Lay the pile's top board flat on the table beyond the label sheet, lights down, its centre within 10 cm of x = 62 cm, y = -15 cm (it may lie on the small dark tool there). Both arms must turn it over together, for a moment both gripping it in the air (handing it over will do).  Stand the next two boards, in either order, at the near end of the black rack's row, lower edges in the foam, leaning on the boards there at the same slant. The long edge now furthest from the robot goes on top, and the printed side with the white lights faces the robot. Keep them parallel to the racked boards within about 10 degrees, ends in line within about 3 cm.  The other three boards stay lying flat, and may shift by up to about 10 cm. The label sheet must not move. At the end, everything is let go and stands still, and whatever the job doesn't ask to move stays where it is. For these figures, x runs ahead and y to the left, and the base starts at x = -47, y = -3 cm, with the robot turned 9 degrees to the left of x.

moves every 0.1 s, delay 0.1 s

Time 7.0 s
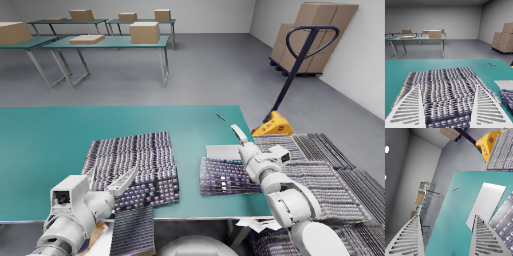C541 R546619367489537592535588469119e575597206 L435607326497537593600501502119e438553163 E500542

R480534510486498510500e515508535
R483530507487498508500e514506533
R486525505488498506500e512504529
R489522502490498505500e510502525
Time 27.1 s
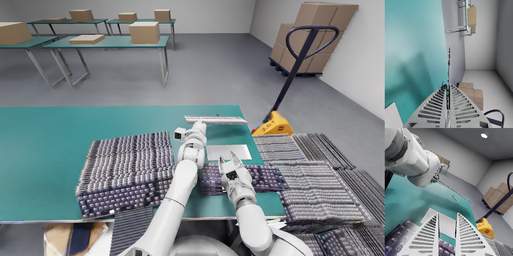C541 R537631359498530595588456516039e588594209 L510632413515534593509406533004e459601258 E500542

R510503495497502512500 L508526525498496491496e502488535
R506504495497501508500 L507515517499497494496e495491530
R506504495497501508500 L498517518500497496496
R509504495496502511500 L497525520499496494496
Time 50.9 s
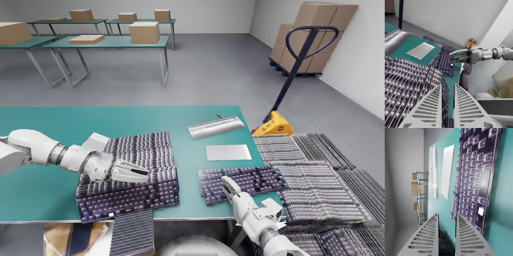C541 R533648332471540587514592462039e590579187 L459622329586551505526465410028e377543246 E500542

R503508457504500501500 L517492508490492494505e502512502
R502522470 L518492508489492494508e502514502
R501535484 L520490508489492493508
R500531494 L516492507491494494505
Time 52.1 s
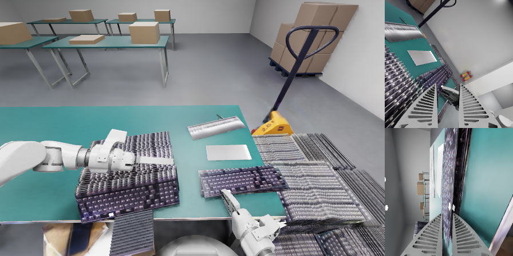C541 R533659328471534589512594469019e586582187 L479615338593533517537424447049e380557248 E500542

R500493496508500505500 L524498509485490491500
R499497497504500503500 L515498505491494495500
R498500499 L513498504492495495500
R498500499 L515497506491493494500
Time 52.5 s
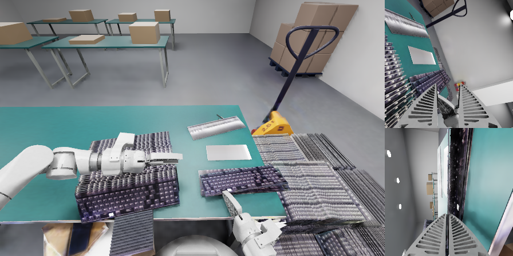C541 R534657327469522593506597479003e584582187 L487616342593527525534412468049e384566246 E500542

L515499505491494495500
L509500501495497497500e500500500
L508499500496498497500e499497501
L507499503495497497500
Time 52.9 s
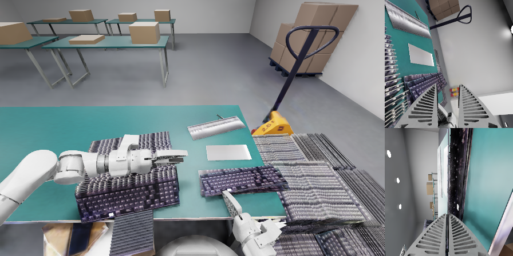C541 R533657327469522593506597479003e584582187 L492615343593524529531407480049e386570245 E500542

L508499502495497497500
L508499502496497498500
L507499502497497498500
L508498501497498497500
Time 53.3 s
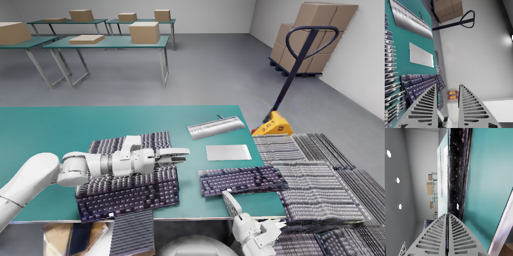C541 R533657327469522592506597479003e584582187 L494615345592524532529405486049e386571245 E500542

L508499501496498497500
L506499501497498498500
L503499500
L502498499
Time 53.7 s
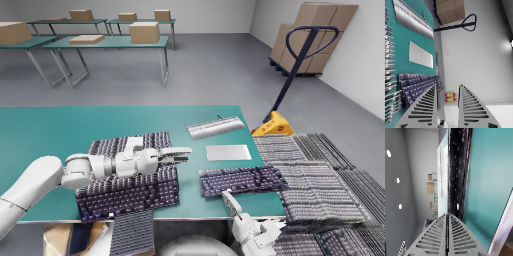C541 R533657327469522592506597479003e584582187 L496616345591523534527404491049e387572244 E500542

L502498500
L502497500
L501498500
L501498500
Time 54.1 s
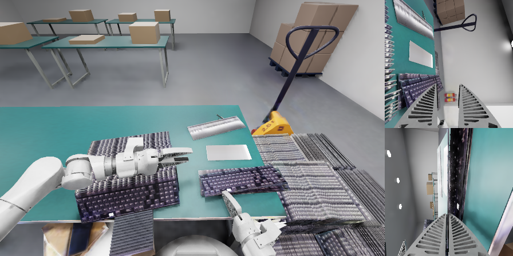C541 R533657327469522592506598479003e585582187 L496616345591523534527404492049e388572244 E500542

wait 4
R496484495502497501497
R491467489503494503498
R486466480505490504497
R481473472506487505497
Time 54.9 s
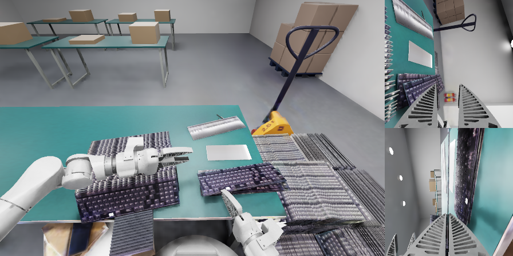C541 R530648324463518591504598482003e588579186 L496615345591522534527404492049e388572244 E500542

R480481471506486506497
R481483473507486505498
R487489480505490503497
R487489480505490503497
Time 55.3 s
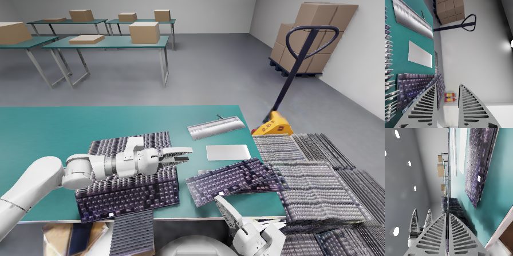C541 R522640314446506584498600491003e596574187 L496615345591522534527404492049e388572244 E500542

R482485476506488505497
R484489479505489504497
R484488481506489504497
R482485478507487504497
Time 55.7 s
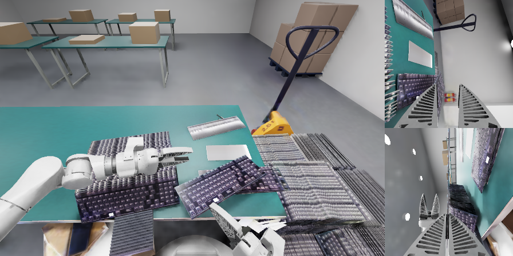C541 R516636306436498577492600496003e600574189 L496615345591522534527404492049e388572244 E500542

R485487482506489503497
R485487482506490504497
R481484477507488505497
R485487482506490504497
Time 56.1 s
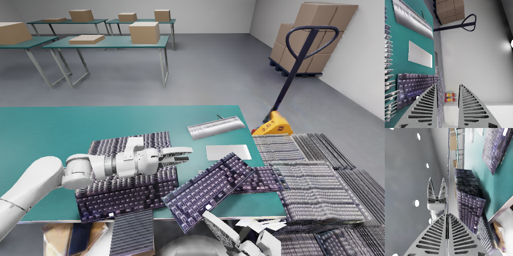C541 R508629296425486564485599503003e603575193 L496615345591522534527404492049e388572244 E500542

R485487484506490504498
R480484480507488504497
R485488487505491503497
R484490497504494502497
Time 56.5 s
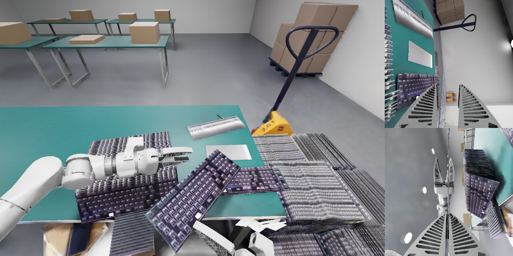C541 R501624288418478553478597507003e603578197 L496615345591522534527404492049e388572244 E500542

R481490501504494502497
R483490503503495501497
R486493507502498500497
R488495508
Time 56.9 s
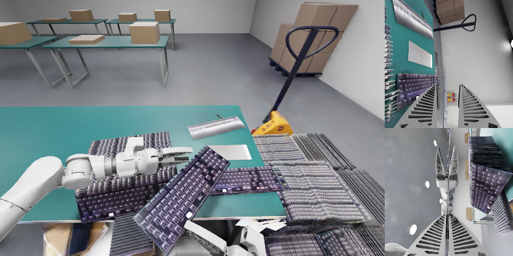C541 R495620288415473545475596509003e602581200 L496615345591522534527404492049e388572244 E500542

R489495508
R491496507
R493497506
R494497506
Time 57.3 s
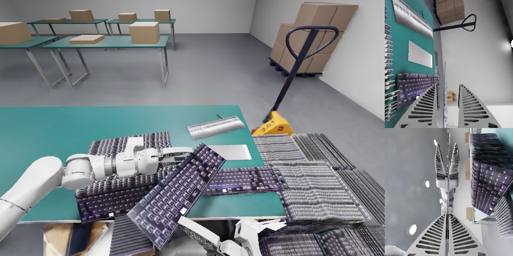C541 R491619290415473545475596509003e601583201 L496615345591522534527404492049e388572244 E500542

R495497505
R495498505
R495498505
R496498505
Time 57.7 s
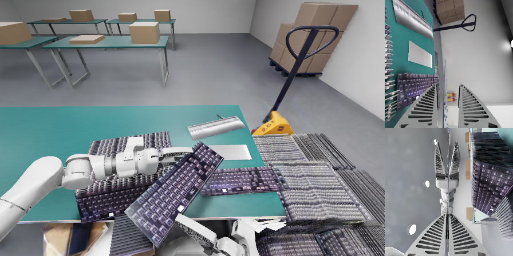C541 R489618291415473545475596509003e600583201 L496615345591522534527404492049e388572244 E500542

R498498503
R499499502
R499500502
R499500502
R500500502
hold
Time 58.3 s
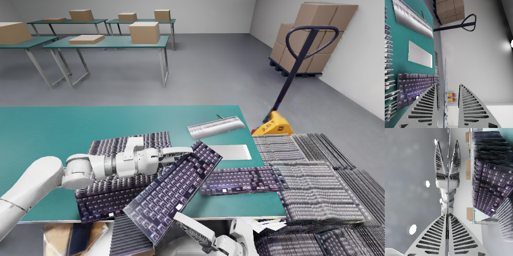C541 R488617292415473545475596510003e599584202 L496615345591522534527404492049e388572244 E500542

hold
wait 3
L500500500500500500460
L500500500500500500460
L500500500500500500469
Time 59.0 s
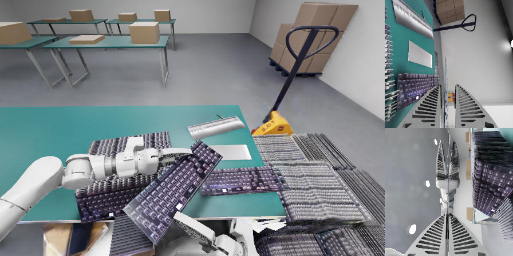C541 R488617292415473545475596510003e599584202 L496615345591522534527404492019e388572244 E500542

L500500500500500500494
L500500499500500500494
L500500500500500500494
R500500500500500500524
R500500500500500500524
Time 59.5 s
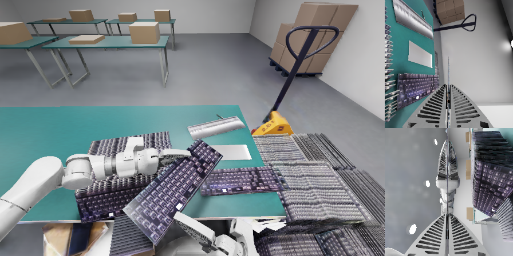C541 R488617292415473544475596510005e599584202 L496615345591522534527404492006e388572244 E500542

R500500500500500500519
hold
hold
hold
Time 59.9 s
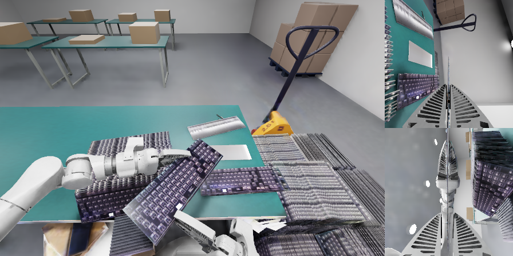C541 R488617292415473544475596510026e600584202 L496615345591522534527404492006e388572244 E500542

hold
R514503495500500500512
R527507490500501499512
R528508489499502498507
R530506491498503497500 L493501494505504503494
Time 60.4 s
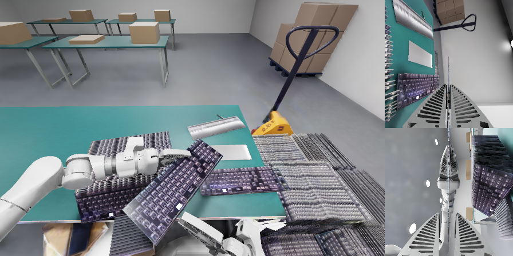C541 R492618291415473544475596511036e602582202 L496615345591522534527404492006e388572244 E500542

R535504494498504496500 L486503488509508505494
R529503494498504497500 L485502490509508505494
R529502495498505496500 L484502491509508506494
R534500500498506494500 L482502490510508506494
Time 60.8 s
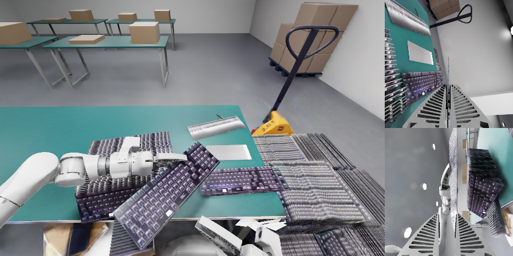C541 R504620289416478549480597510037e608575199 L493616342593524528530407481006e386570245 E500542

R531500499497506494500 L484502491509507505494
R530501496496506495500 L485502491509507506494e491480503
R534501497497506494500 L483502490511508507494e490477503
R530501497497505494500 L485503489510508506494
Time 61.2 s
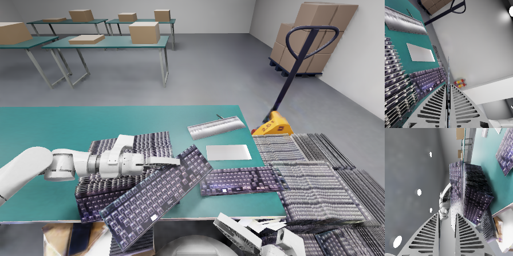C541 R520619291419486558490599510037e616563197 L486617337594529521534414463006e382562246 E500542

R514501495498503497500 L483504487510509506494
R503502494 L480504485513511508494
R501500498 L478504484515512509494
R500500498 L478504483515512508494
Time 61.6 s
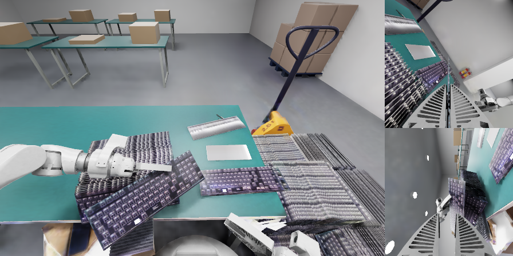C541 R525620291421491561495599508037e619556196 L478618332593535513536425444006e379554247 E500542

R500500498 L478505482514512508494
L478505482514512509494
L478506481514512509494
L478507480514513509494e498491488
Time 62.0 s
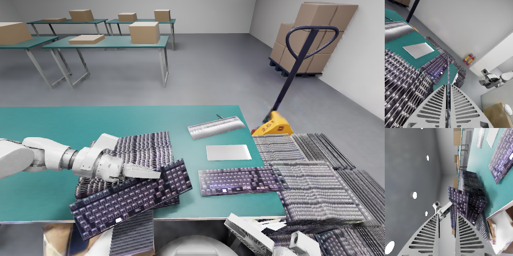C541 R525620290421491561494600508037e619556196 L469619326590544506533443424006e377546245 E500542

L482513482514512508494e499499488
L489515487513510506494
L494512491508506503494
L498510496506504501494
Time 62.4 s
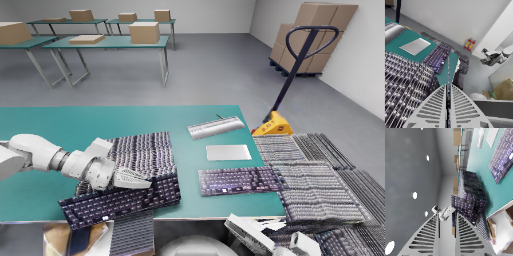C541 R525620290421491561494600508037e619556196 L463624321585552502526461411006e377544241 E500542

L499512499506503501494
L499512500505502502494
L499509502505502502494
L499508501504502501494
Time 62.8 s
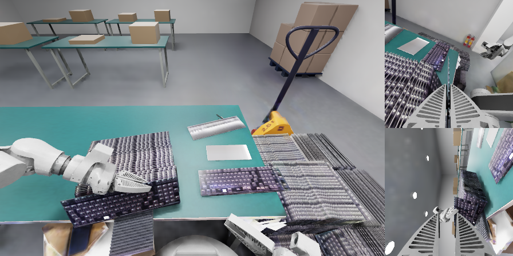C541 R525620290421491561494600508037e619556196 L462628320584554502522468408006e377546241 E500542

Re497501496 L499506502504501501494
Re497501496 L499506502503501501494e500497502
L500506501503501501494e500497503
L499506502503501501494
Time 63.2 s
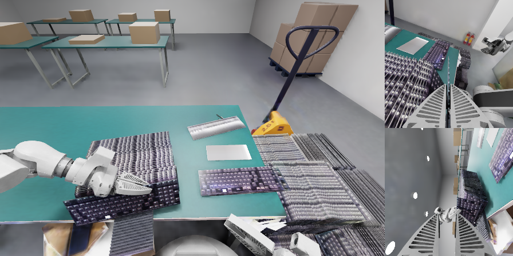C541 R525619290421490561494599508037e618556195 L462631320584555502521472406006e377546241 E500542

L499504502
L498503502
L498501502
L499501502
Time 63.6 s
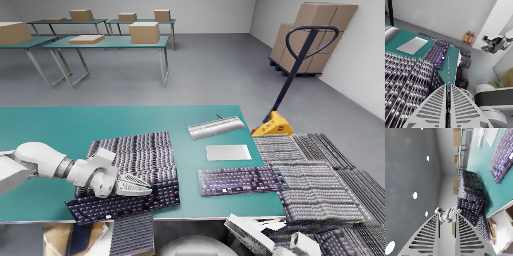C541 R525620290421490561494600508037e618556195 L462632320583555503520474406006e377546241 E500542

L499501502
L499501502
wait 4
L500504499501500500494
L500508499
L500510499
L500508501
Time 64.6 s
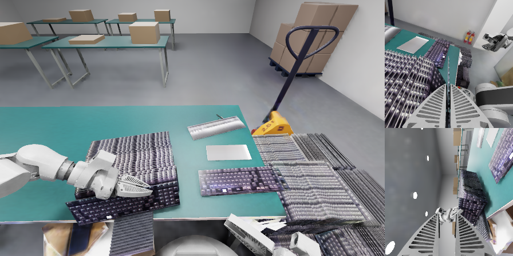C541 R525620290421490561494600508037e618556195 L462634319583555503520475405006e377547241 E500542

L500506502
L500506501
L500504501
hold
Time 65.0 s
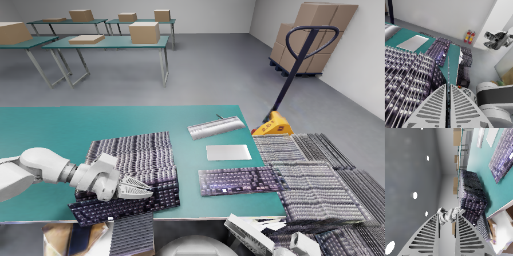C541 R525620290421490561494600508037e618556195 L462637320583555503520475405006e378549242 E500542

L499501500501500500514
L499501500501500500514e499495502
L500501500500500500512e499495502
hold
